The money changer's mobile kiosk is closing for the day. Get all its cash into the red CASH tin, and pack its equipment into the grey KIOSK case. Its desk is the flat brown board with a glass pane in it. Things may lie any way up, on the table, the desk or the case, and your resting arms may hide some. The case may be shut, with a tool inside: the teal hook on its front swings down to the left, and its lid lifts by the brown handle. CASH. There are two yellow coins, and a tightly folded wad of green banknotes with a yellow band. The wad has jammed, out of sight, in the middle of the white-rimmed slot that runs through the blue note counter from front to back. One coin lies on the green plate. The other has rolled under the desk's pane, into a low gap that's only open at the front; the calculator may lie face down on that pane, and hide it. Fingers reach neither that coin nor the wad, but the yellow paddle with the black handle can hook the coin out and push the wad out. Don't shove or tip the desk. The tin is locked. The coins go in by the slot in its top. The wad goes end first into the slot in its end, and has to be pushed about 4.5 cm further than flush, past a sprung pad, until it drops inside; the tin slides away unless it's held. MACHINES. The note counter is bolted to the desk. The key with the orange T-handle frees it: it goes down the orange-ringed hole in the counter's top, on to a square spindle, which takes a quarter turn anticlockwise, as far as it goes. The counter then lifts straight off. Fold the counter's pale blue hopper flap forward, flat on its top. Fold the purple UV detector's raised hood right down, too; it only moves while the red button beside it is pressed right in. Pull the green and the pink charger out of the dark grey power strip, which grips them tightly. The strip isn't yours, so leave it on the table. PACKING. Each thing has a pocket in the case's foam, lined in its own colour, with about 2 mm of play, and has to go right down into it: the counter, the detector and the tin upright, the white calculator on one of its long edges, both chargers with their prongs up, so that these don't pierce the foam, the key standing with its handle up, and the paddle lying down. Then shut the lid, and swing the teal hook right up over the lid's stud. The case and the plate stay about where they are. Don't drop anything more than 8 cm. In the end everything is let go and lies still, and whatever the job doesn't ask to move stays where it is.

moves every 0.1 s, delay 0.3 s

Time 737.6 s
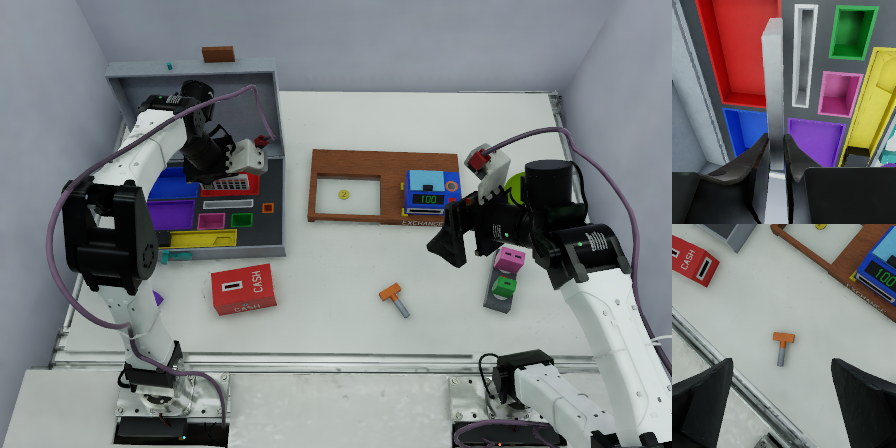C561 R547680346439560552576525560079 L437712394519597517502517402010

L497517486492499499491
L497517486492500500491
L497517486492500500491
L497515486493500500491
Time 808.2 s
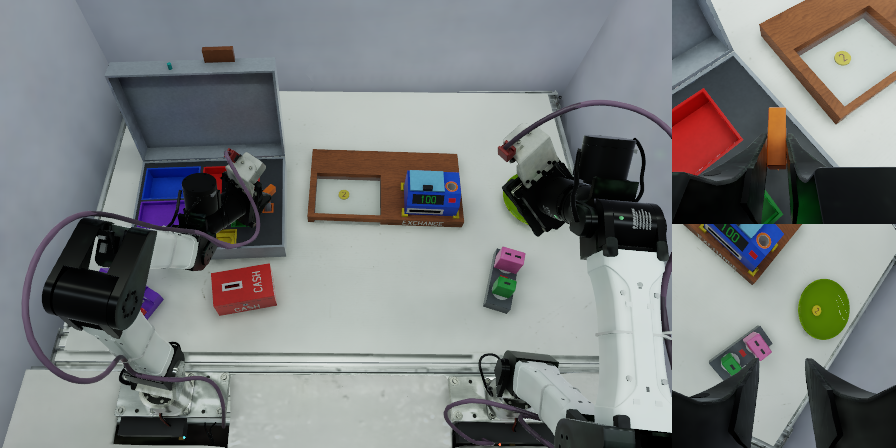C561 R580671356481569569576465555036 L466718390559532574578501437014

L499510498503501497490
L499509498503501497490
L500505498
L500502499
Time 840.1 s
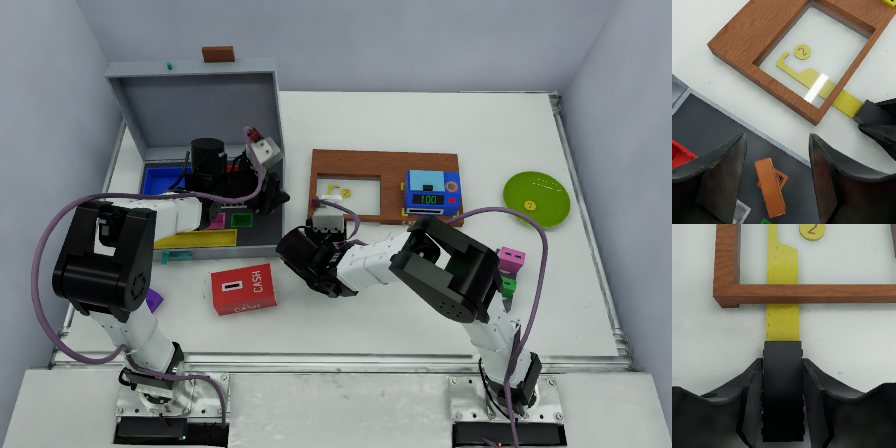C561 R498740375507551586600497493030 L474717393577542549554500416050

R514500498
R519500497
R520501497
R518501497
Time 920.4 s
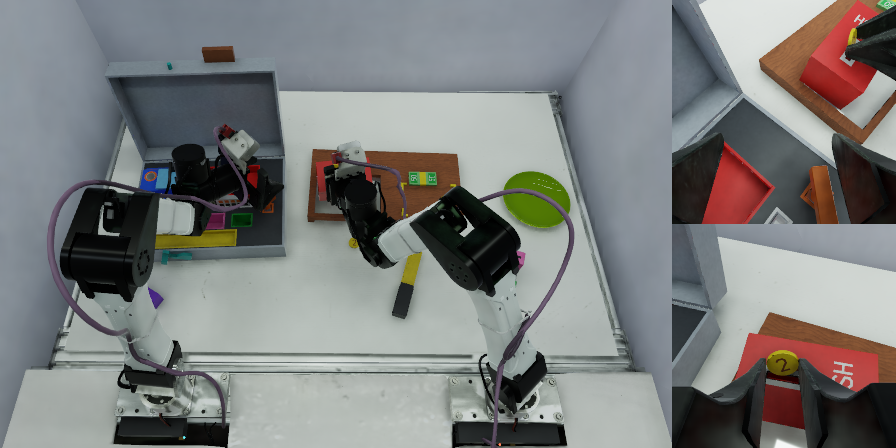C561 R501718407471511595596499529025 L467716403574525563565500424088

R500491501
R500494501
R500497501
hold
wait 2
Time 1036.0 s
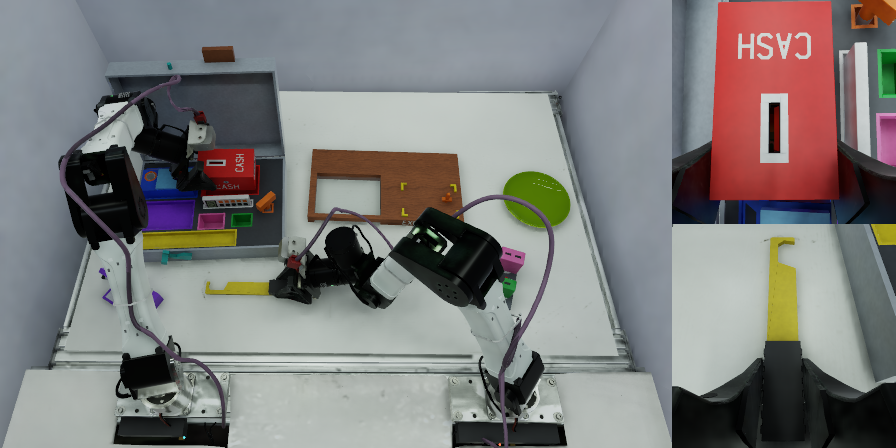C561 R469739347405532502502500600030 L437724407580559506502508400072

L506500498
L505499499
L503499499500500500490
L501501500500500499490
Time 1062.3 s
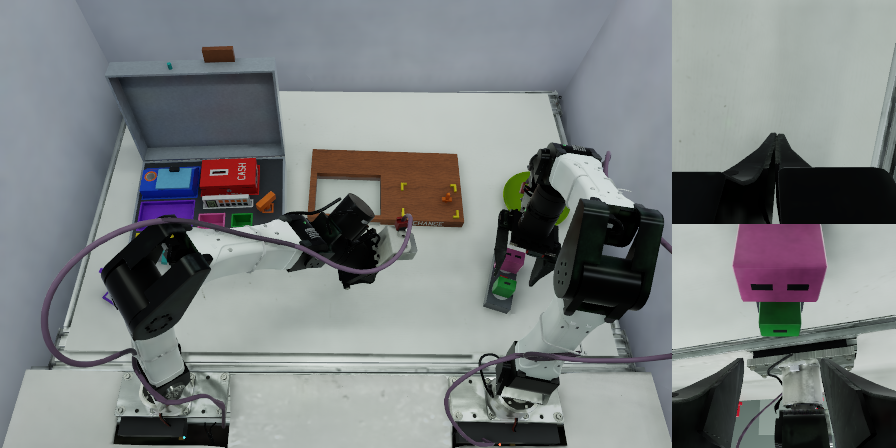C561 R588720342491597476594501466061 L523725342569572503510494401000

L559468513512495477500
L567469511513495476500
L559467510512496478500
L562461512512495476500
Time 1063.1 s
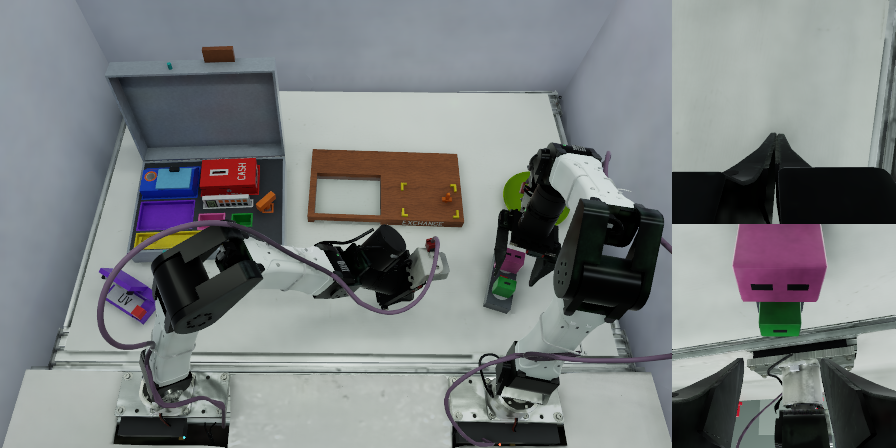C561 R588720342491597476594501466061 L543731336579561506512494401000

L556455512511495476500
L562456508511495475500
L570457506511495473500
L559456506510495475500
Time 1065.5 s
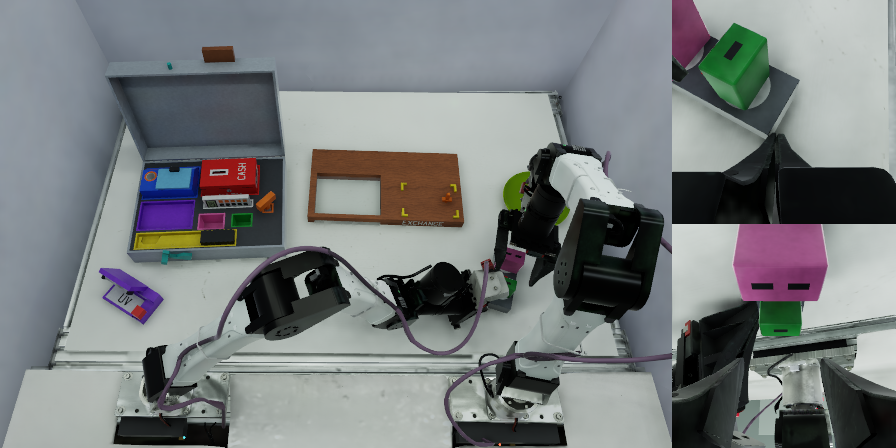C561 R588720342491597476594501466061 L580741332592537511514496401000

L521459508507496486500
L520460508507497487500
L516464508506497488500
L510473508505498490500
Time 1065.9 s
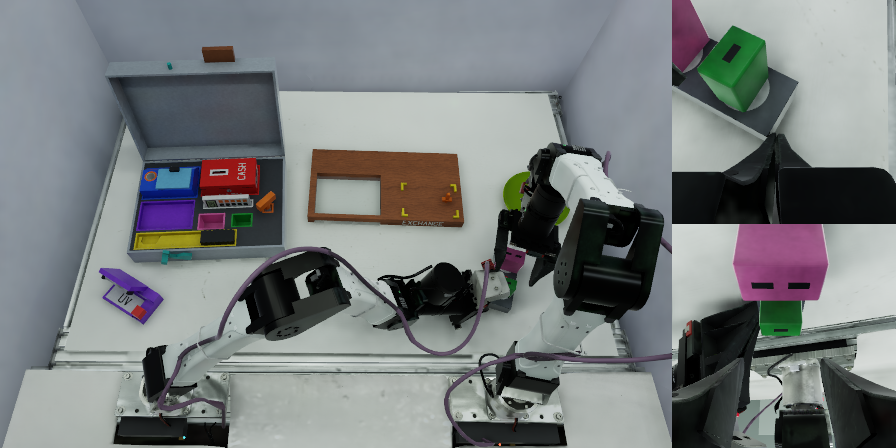C561 R588720342491597476594501466061 L581740332593535512514497401000

L505483506503498494500
L502489503502499496500
L500495501
L499498500
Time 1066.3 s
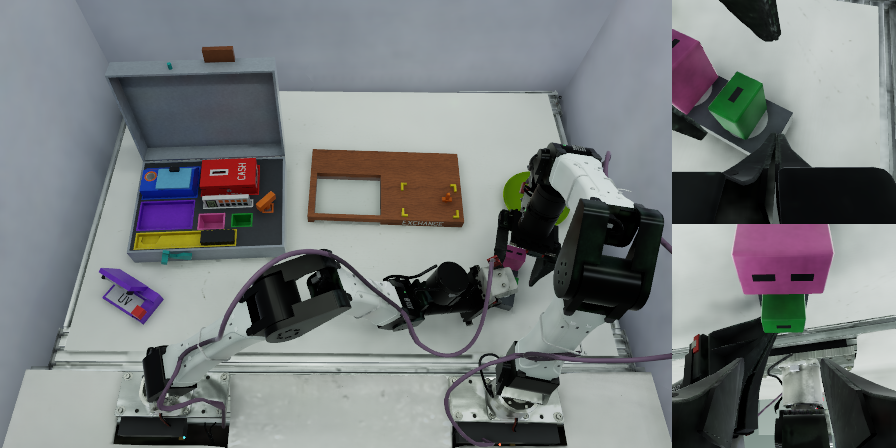C561 R588720342491597476594501466061 L585732334595525516517499401000

hold
L498501499
L498501498
L498501498
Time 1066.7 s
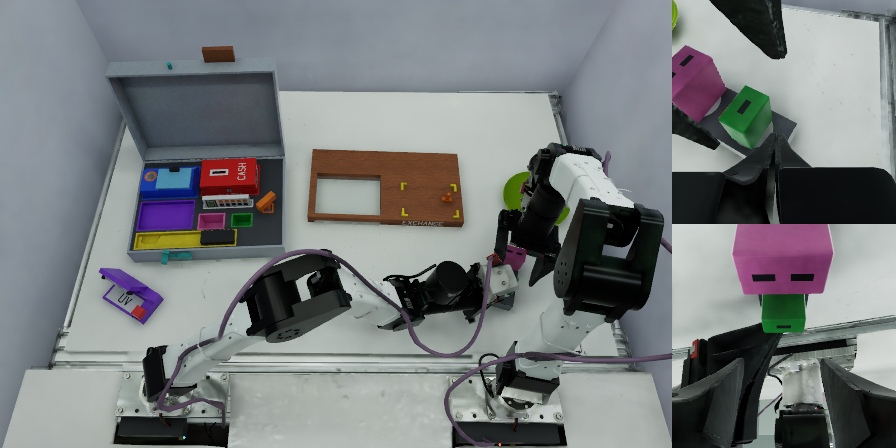C561 R588720342491597476594501466061 L586730335596523517518500402000

L498501499
L498501499
L498501499
L499502498
L499501498
R501504501 L499504500
R501507501500499500500 L500507501
R501512502 L500511503
R501516501500498500500 L501514502500499501500
R500519499 L502517503
R500519499 L502520504
R500515500 L502520504
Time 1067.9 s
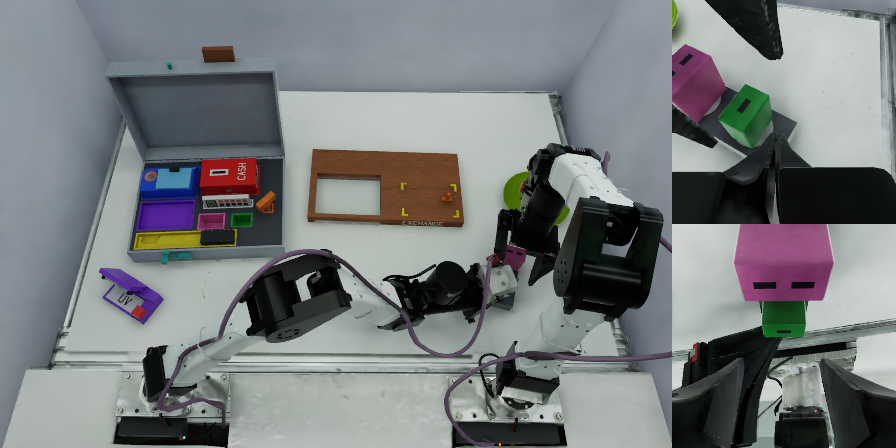C561 R588722342491597476594501467061 L585731335596523517518500402000

R500513500 L503519504
R500512499 L503514504
R500512498 L504511504
R500511498 L504509504
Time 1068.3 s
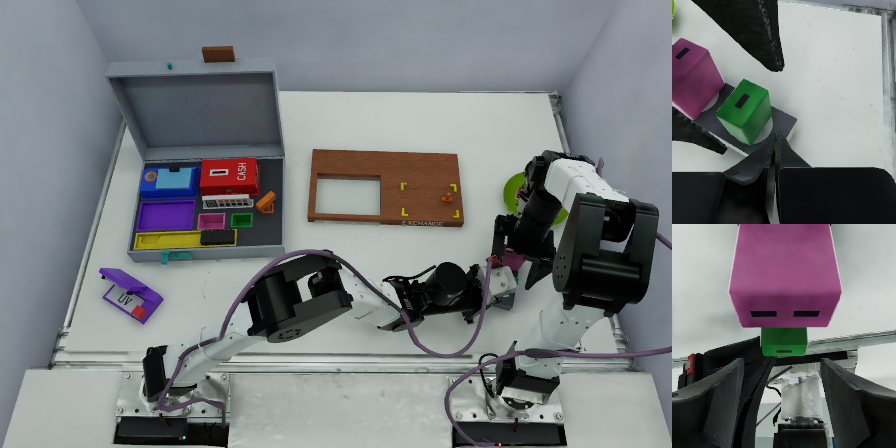C561 R588726342491597476595501467061 L585733334595525517518500402000

R500511498 L504509504
R500511498 L503509504
R500510498 L501507503
R500508498 L499507502
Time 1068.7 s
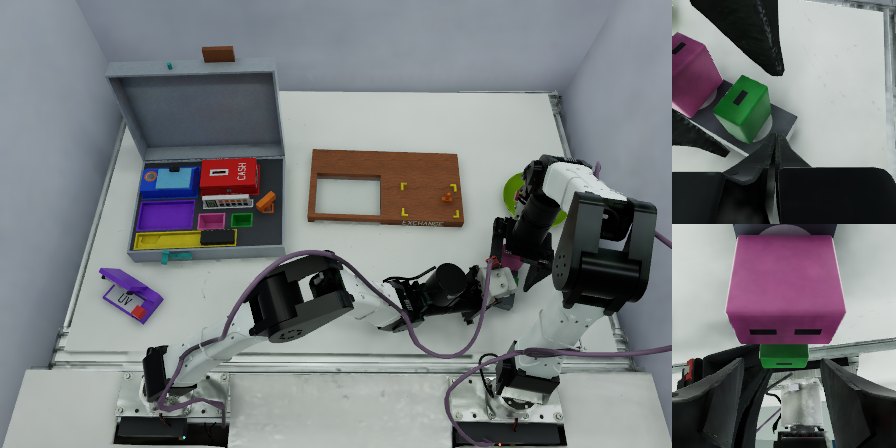C561 R588729342491597476595501467061 L586734335596524517518500402000

R500505499 L498507502
R500504498 L497507501
R500503498 L497507501
R500503497 L497507501
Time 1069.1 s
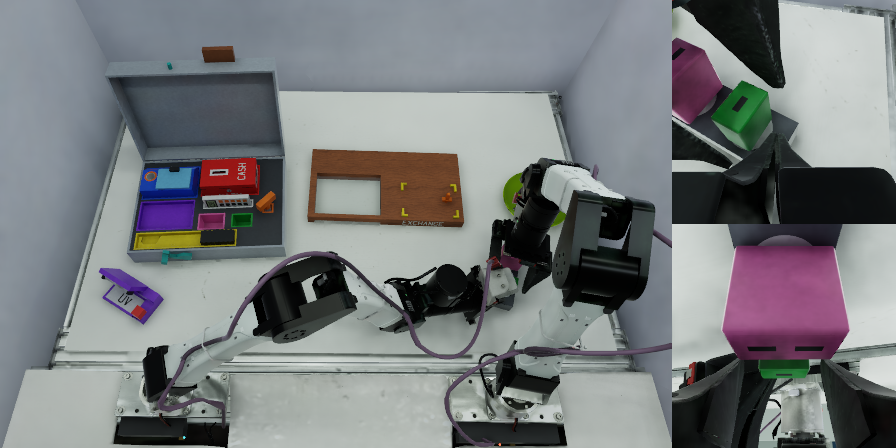C561 R588730342491597477595501468061 L587734335596522517518500402000

R500503497 L497507501
R500502498499500500461 L497506500
R500501499500500500461 L497506500
R500500500500500500473 L497506501
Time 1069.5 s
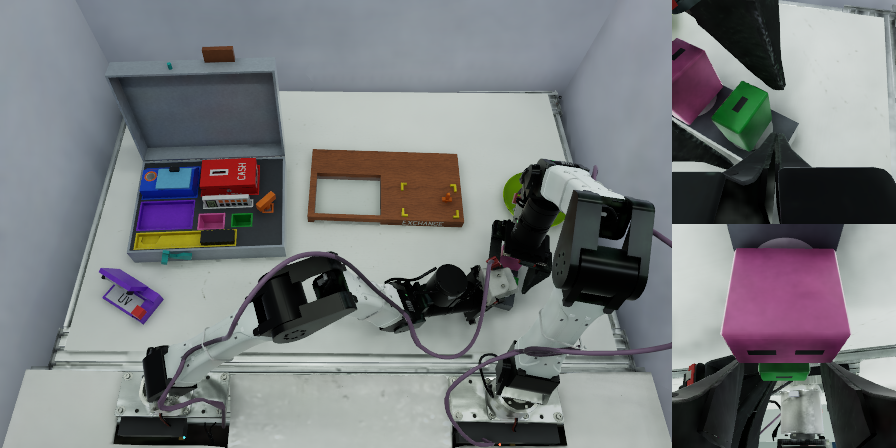C561 R588731342491597476595501468061 L587734335596522517518500402000

R500500500500500500488 L497506500
R500500501500500500488 L497506500
R500500501500500500488 L497506501
L497506500
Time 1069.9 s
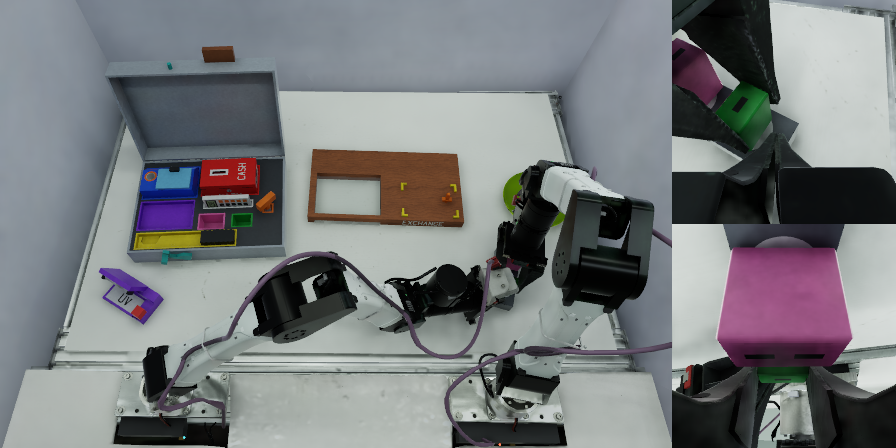C561 R588731341491597476595501468036 L587734335596522517518500402000

L497506500
L498506500
L498506500
L498506500
L498505500
L498505500
L498506500
L498505500
L498505500
L498505500
L498505500
L498505500
L498505500
L498505500
L498504500
L498504500
L499503500
L499503500
L499503500
L499503500
L499503500
L499503500
L499503500
L499503500
L499503500
L499503500
R500497500 L499504500
R500494500 L499505500
R500491500 L499507500
R500487500 L499508500
R500483500 L499508500
R500479499 L499508500
R500476497 L499508497
R499474495 L500508495
R499473493 L500508494
R499474492 L500508493
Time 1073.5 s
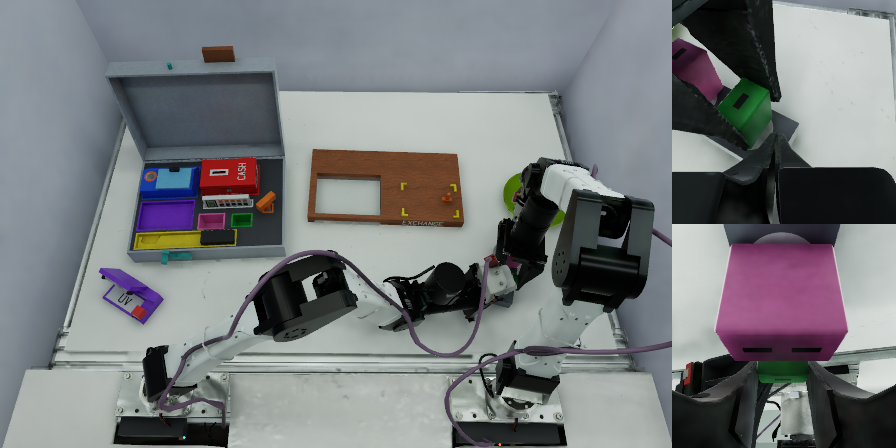C561 R588730343491597477595502468036 L587734337596521518519501402000

R499473492 L500508493
R499473491 L500508493498501502500
R499475490 L500507492498502502500
R499480490 L500508492498502502500
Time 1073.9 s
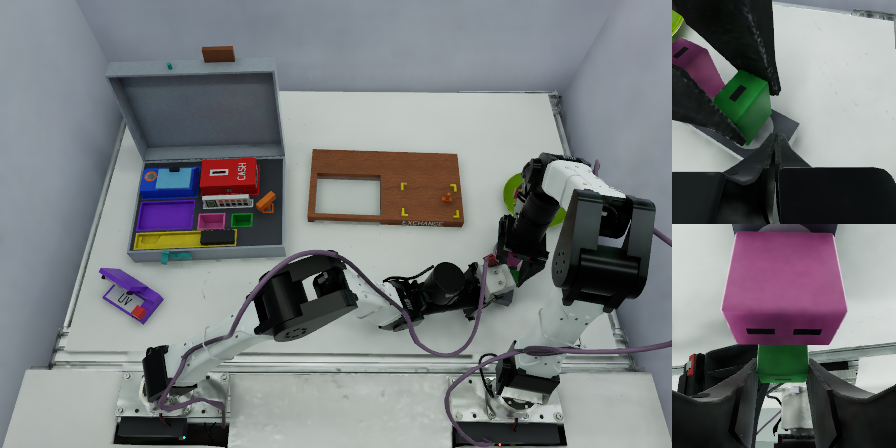C561 R588727344490597477595502468036 L587734337596520519520501402000

R499483491 L500508492498502502500
R499486492 L500508492498502502500
R500487493 L500508492498502502500
R500488493 L500508492498502502500
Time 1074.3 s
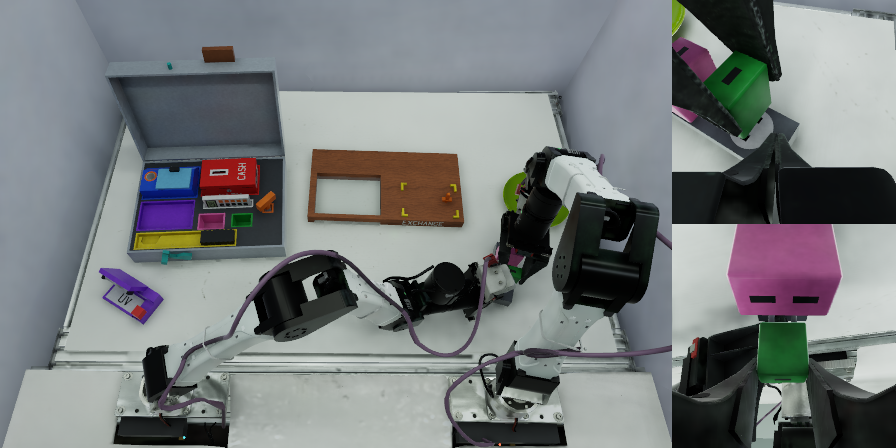C561 R588724343490597476595502468036 L587734337596520519520501402000

R500488493 L500508492498502502500
R500489494 L500508492498502502500
R500493496 L500508492498502502500
R500497498 L500508492498502502500
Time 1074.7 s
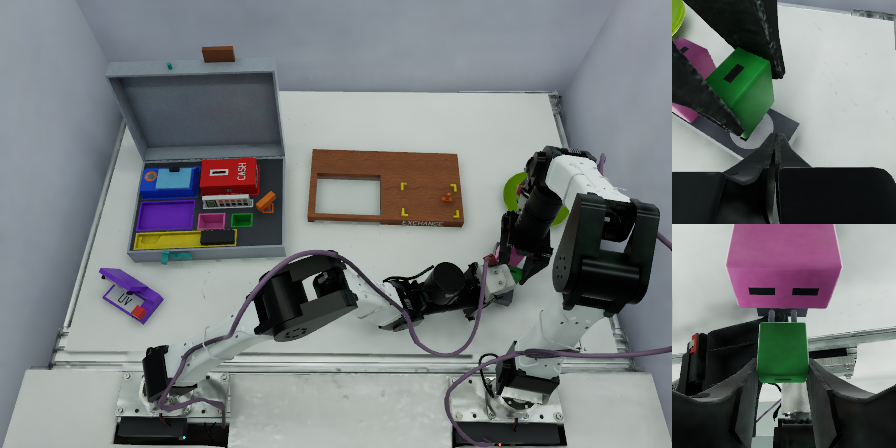C561 R587723342490597476595502468036 L587734337596520519520501402000

L500508492498502502500
L500508492498502502500
R501502501 L500508492498502502500
R501502501 L500508492498502502500
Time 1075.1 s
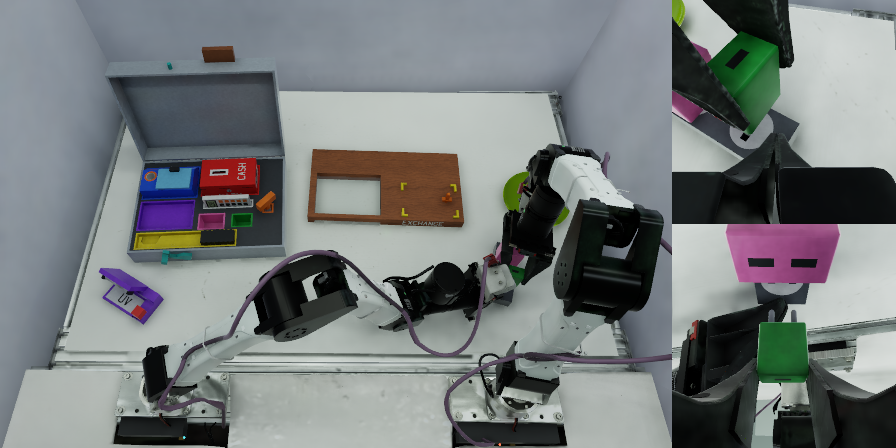C561 R587720341490597476595502468036 L587734337596520519520501402000

R501502501 L500508492498502502500
L500508492498502502500
L500508492498502502500
L500508492498502502500
L500508492498502502500
L500508492498502502500
R501491503502501500490 L500504492498502502500
R502481504503501500490 L500500493498502502500
R506469512508503500490 L499494492498502502500
R508460515512505500490 L498488492498502502500
R507462513512505500490 L498486492498502502500
R509458517516507500490 L490475490498502502500
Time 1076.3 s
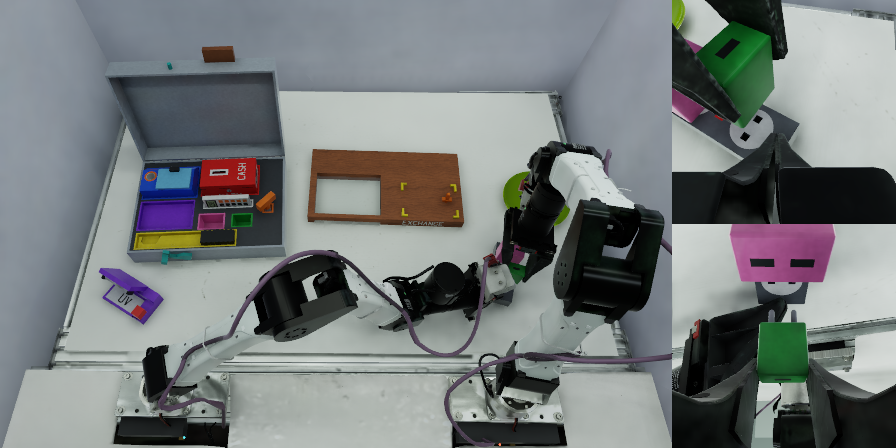C561 R588718344491597479595502468036 L587734337596520519520501402000

R510455522518508501490 L484465488
R512451528522510501490 L479453476497501499500
R513447532525511502490 L480440466496501495500
R506462521518508502490 L498427473499500487540
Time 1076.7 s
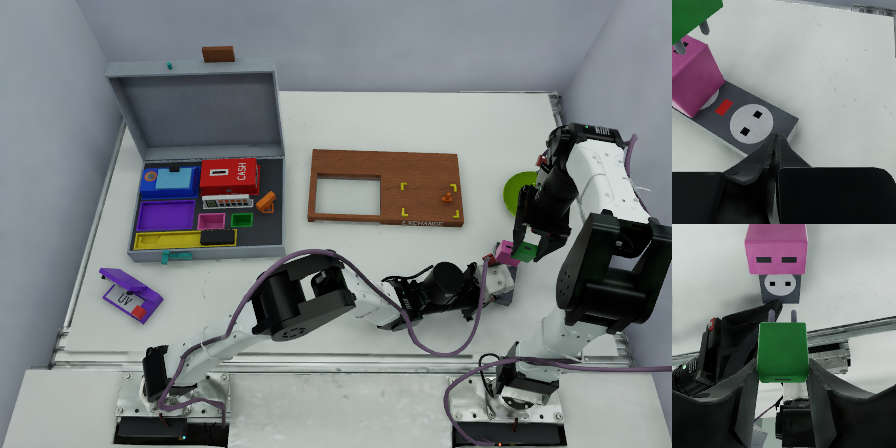C561 R592706350493600494593504464036 L583734336595525519520501402000

R500477511511505503490 L514417482502501482540
R496491503504503503490 L526417490504501478540
R496496500502503503490 L528416497504501476518
R497496501502503503490 L528416498504501476515
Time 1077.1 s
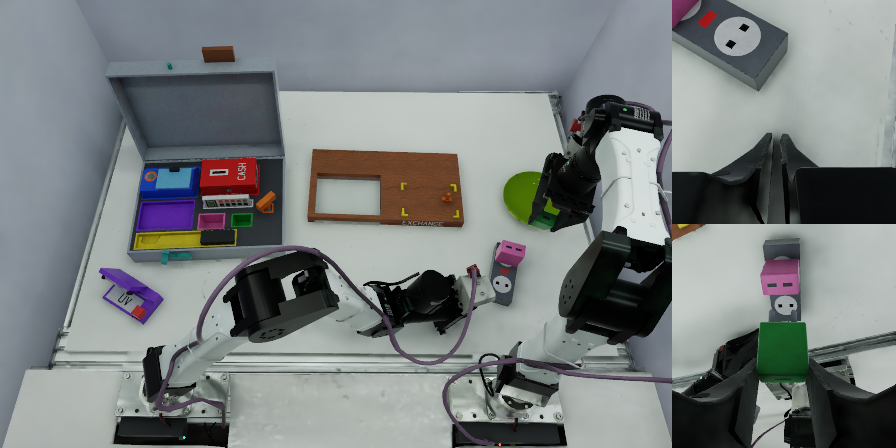C561 R596694358495599515591510459036 L570741329589542518521498402038

R497496502503503502490 L528416498504501476508
R498497502503502502490 L527418499505501477500
R499497502503502501490 L526423499505501478500
R505482513510504500490 L515422484503500478500
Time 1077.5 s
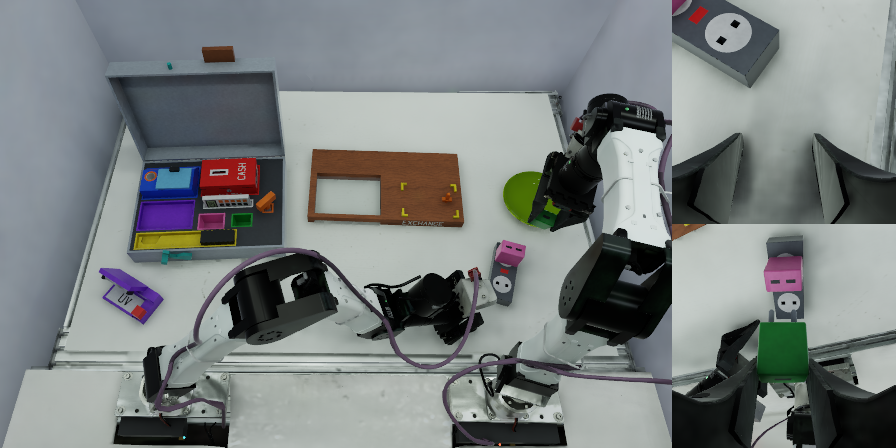C561 R595694358493599513590512459036 L571739329589542518521497402056

R510468524517506499490 L504426470499498480500
R515455535523508499490 L491434456496497483500
R516448540526509498490 L483445449494496487500
R516448542527509498490 L476455458491494488500
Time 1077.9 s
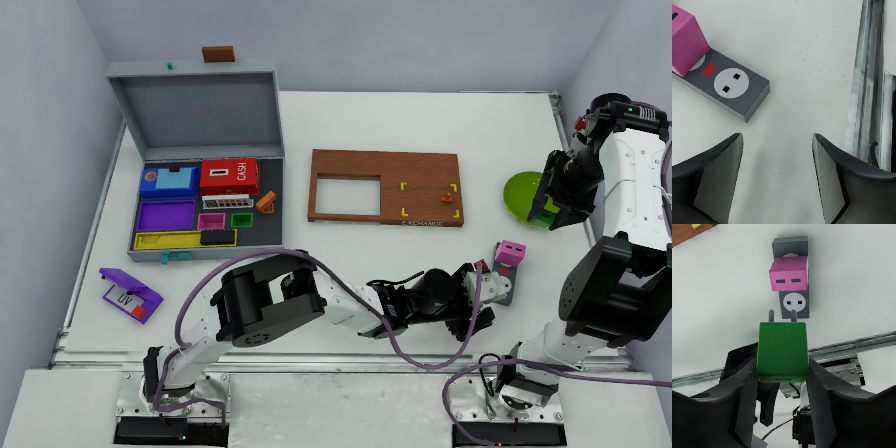C561 R596691359493598519588515456036 L574721325594528518520495402056

R515450542527509499490 L471462470489492488500
R515453541526508499490 L465469491487490488500
R515455540525508499490 L463472505485489487500
R513460536522506498490 L468477511487490487500
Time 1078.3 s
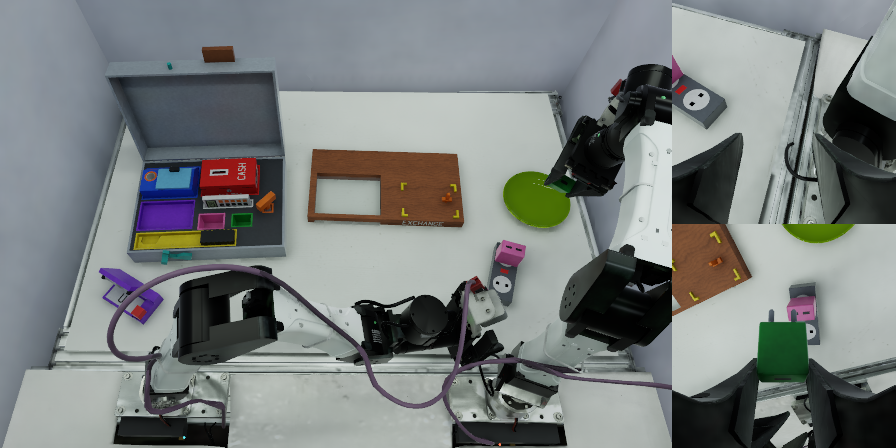C561 R601675369498590543584525452036 L568704307596520517520485403056

R513461536521506498490 L468477513486491486500
R514460537522506498490 L467477514486491485500
R514463536521506498490 L468480515486492487500
R516462538521506498490 L467476516486491486500
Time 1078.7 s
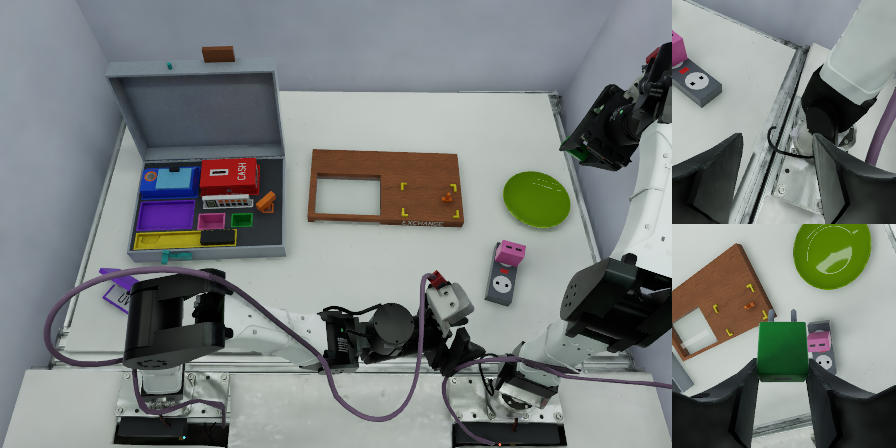C561 R604664377502580559581534451036 L557696306596515522526471408056

R517460539522507497490 L467474515486491485500
R516461539521506497490 L468480514487492487500
R517461540522506497490 L466480515486492487500
R517461541522507498490 L465480515485492487500
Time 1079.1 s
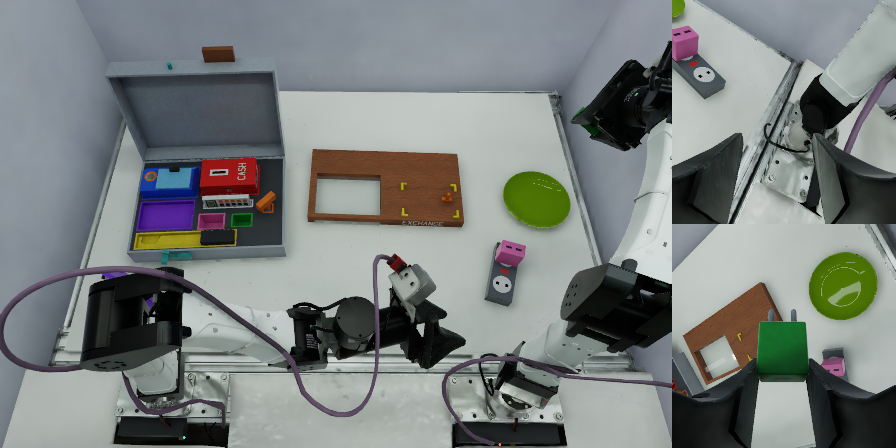C561 R607653384507569572578541453036 L546689309596509528528455415056

R517464539520506498490 L467485514486492488500
R506471532518503500490 L466485513486492489500
R496478524515499502490 L465489514485492490500
R490485518512497503490 L467494514486493493500
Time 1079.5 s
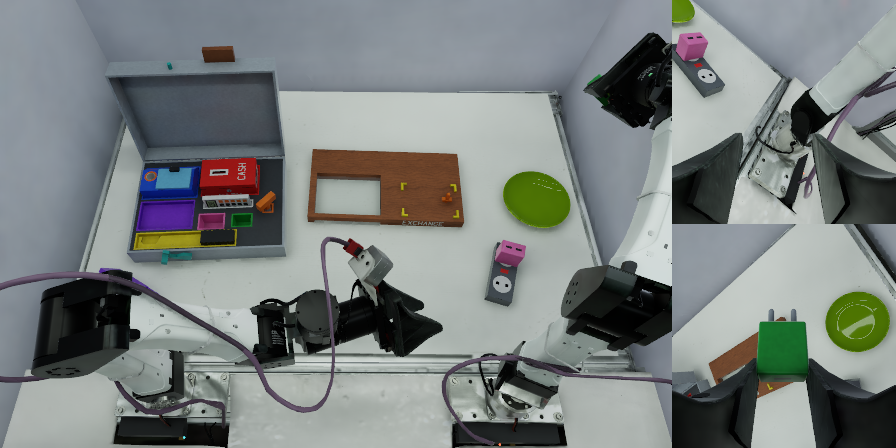C561 R609644391511556582575549456036 L535680312594500533527440425056

R477493508509492505490 L466495514485493493500
R466495501508488507490 L467498513485493494500
R459497497507486507490 L468503512485493496500
R453497495506484508490 L468503513485493496500
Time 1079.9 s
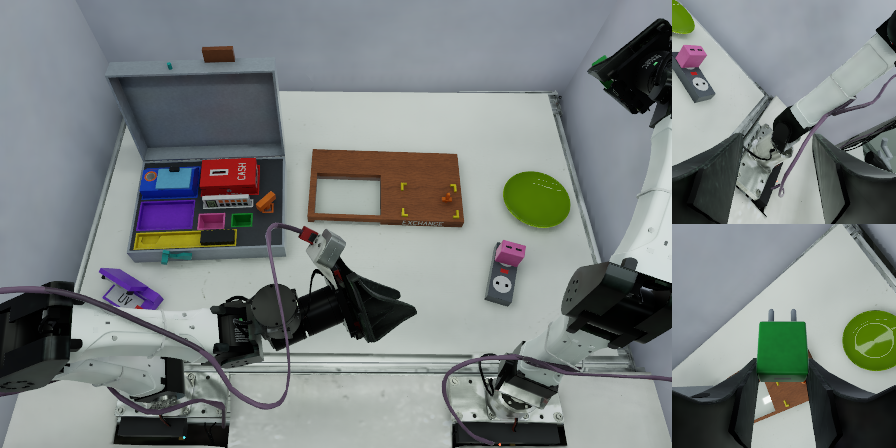C561 R608642394509551585572556459036 L524671314592493539522427435056

R452500496506483509490 L468502513484493496500
R455502496505483509490 L469506513484493497500
R454504496505483509490 L469506513483493497500
R453504495505483510490 L470508513483493498500
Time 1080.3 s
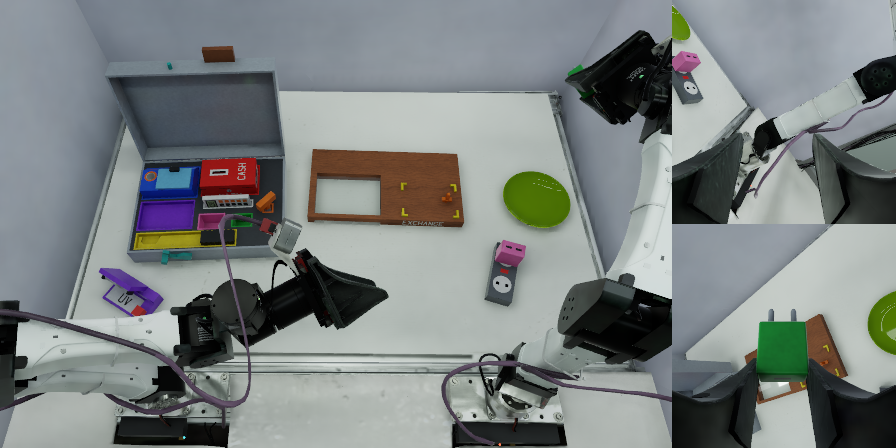C561 R596644390494550586571563468036 L513664316588488545516417446056

R454503495505483509490 L473511513483494499500
R453503494505483510490 L476515519484494500500
R453502494506483510490 L478516525485495500500
R454504494505483510490 L483519527486496501500
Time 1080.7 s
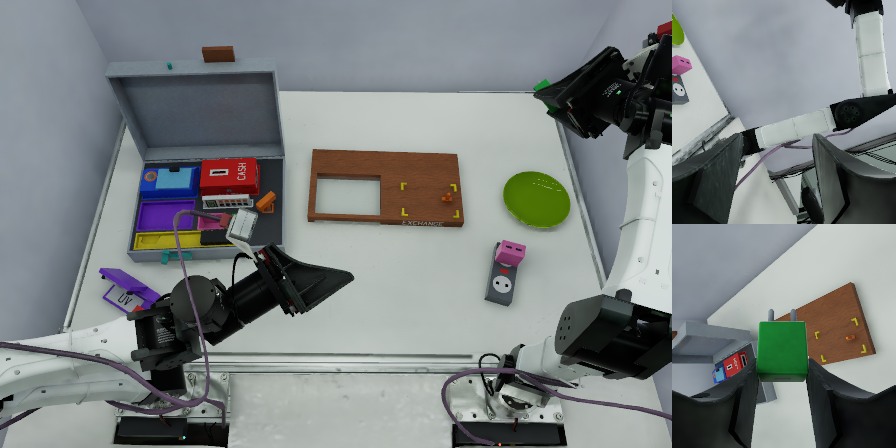C561 R583648386476550583566571477036 L501656319584485552509409460056

R453504493505483510490 L487520530488499500500
R454503494506483510490 L492521531490502499500
R454504493505483510490 L494524535491503499500
R454503492505483511490 L497526536492505499500
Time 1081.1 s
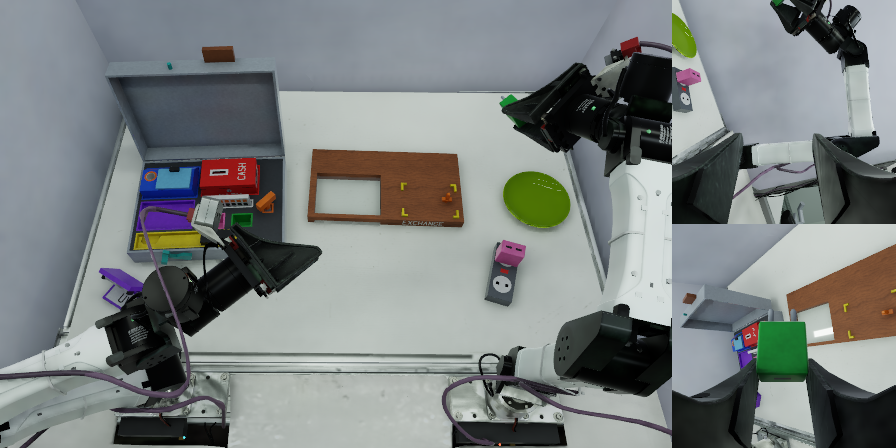C561 R571651382459547578561578485036 L491656328577488562508404472056

R454502492506483511490 L499523535493506497500
R454504491505483511490 L498517535495507495500
R453504490505483512490 L497512532497506494500
R451503490506483512490 L497508529499506494500
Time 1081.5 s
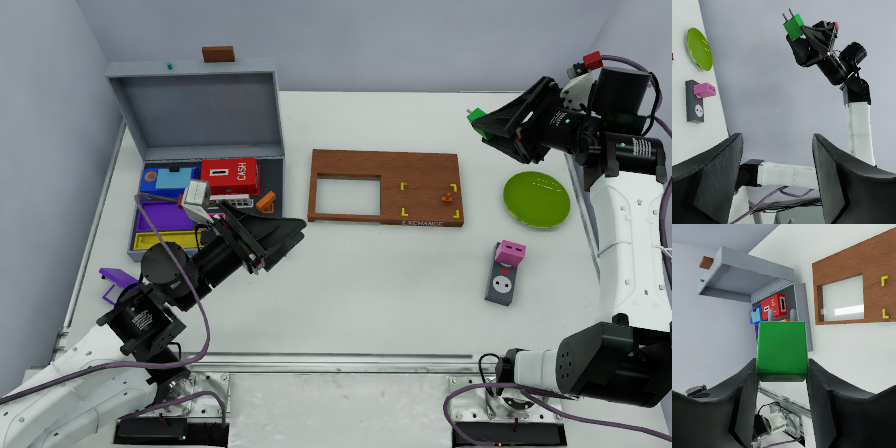C561 R558655378443542571553584492036 L487663342574495567509402482056

R454503490506484512490 L497505524500506495500
R454502490506484512490 L500502513502505496500
R454501489506484513490 L501499505504505497500
R455500489506484513490 L503498500504504498500
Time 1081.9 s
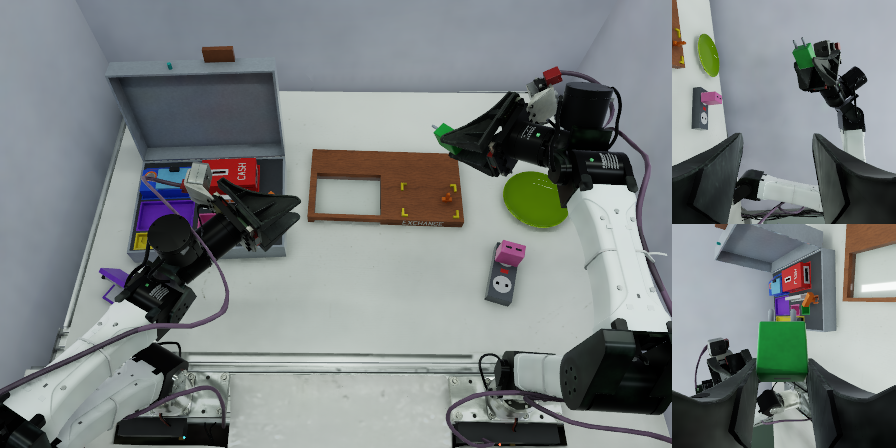C561 R544659373429536561544590498036 L484667353574497567505401490056

R454501488506484513490 L502497500505503499500
R454500488506484513490 L502501501503502500500
R455501488506484513490 L501502501503502500500
R455504488505484513490 L501503502
